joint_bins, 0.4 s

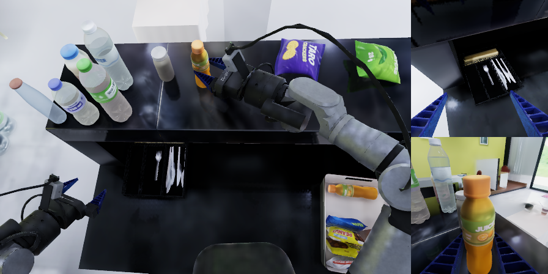R joints 64 -161 -78 -79 -43 -15 -19, 611 35 492, 58 81 -8, 81 -58 1, 45. L joints 45 66 58 -123 109 51 117, 340 408 313, 75 -33 -57, -39 -92 1, 103. Camera 141 -10 1099, 39 7 -92, -4 -100 -9

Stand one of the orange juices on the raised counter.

130 128 127 129 127 127 127 141 128 128 128 128 128 128 128 255
